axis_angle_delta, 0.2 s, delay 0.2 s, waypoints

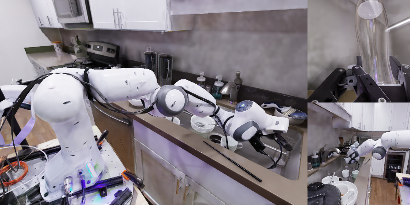R 817 -440 -57, 59 -47 -65, 62 79 -1, 48. Camera -25 -493 480, 53 71 -47, 80 -60 -1

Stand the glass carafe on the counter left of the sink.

position: -1.9 1.9 8.8; rotation: 0.23 -0.88 0.41 0.8; gripper: 0.8
